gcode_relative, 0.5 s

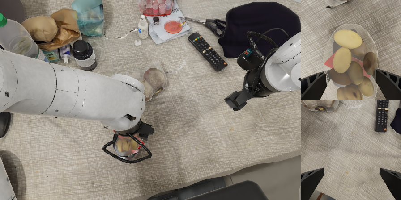R 293 -281 206, 21 10 -97, 44 -90 0, 88. L 296 37 87, -1 0 -100, -54 -84 0, 75. Camera 101 27 879, 33 -9 -94, -26 -96 0

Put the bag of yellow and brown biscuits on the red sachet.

T1 G91 G1 X0.0 Y0.0 Z0.0 A0.0 B0.0 C0.0 S88.6
T2 G91 G1 X-0.3 Y0.1 Z-8.9 A0.0 B0.5 C0.6 S69.2
